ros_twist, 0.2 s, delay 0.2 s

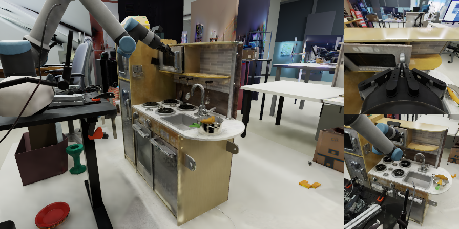R 755 -12 430, 87 3 -50, 3 -100 0, 7. Camera 150 -1117 437, 46 84 -30, 87 -48 0

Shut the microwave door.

twist: {linear: {x: 0.010, y: -0.002, z: 0.000}, angular: {x: 0.00, y: 0.00, z: 0.04}}
gripper: {position: 0.006}
